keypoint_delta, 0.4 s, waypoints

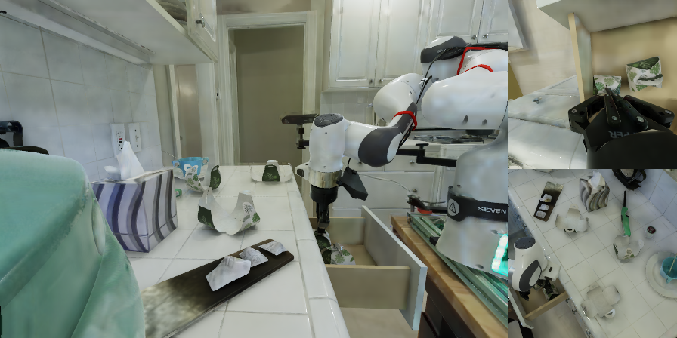R 197 344 697, 4 97 24, -16 24 -96, 2. Camera 450, -1 21 98, 100 2 0

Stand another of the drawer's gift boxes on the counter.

R508397499499502496501499505
